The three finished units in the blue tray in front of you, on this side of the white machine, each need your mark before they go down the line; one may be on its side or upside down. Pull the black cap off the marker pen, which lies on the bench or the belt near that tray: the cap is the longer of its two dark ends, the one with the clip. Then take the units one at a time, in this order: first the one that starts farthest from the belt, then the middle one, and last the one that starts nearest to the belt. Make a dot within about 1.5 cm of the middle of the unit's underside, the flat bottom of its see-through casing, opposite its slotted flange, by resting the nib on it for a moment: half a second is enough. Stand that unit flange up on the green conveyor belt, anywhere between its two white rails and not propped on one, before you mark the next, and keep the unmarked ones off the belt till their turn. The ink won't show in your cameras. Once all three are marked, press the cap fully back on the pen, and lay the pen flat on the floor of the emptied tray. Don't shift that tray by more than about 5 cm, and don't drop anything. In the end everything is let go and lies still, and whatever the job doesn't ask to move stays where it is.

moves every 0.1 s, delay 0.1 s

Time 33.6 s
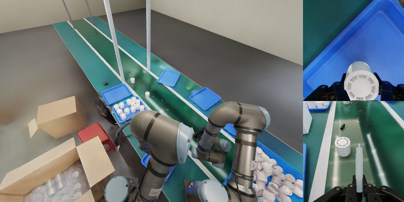C550 R597760372462571560585500553014 L536765326500600499401500487056

L545429553482492493490
L552434562479491492490
L557440568477490491490
L561445572476489491490
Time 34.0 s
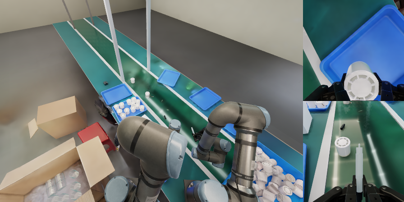C550 R597760372462571560585500553014 L545748338506599486402503481056

L563453575475489491490
L565460577474488491490
L567470580474488490490
L568478582473487490490
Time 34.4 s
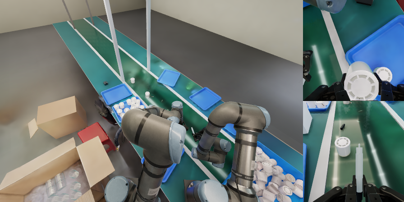C550 R597760372462571560585500553014 L560736356516593467404506471056

L569487583473487490490
L569493584472487490490
L565503570475489491490
L560511556478490492490
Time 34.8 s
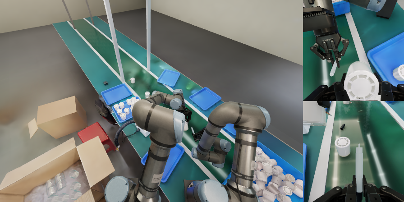C550 R597760372462571560585500553014 L576731376528582450409507460056

L546519531485493494490
L535525510490495496490
L522521500495497498490
L513516496497499499490
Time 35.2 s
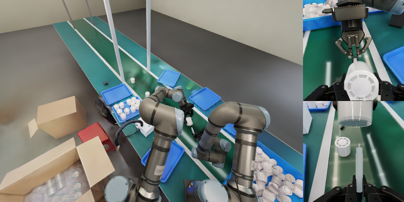C550 R597760372462571560585500553014 L587734386537572441412506453056

L507510497
L504506498
L502504499
L501504499
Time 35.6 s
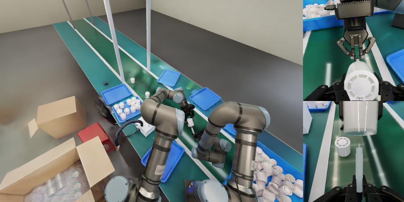C550 R597760372462571560585500553014 L590737385537571440412506453056

L501503500
L500502500
hold
hold
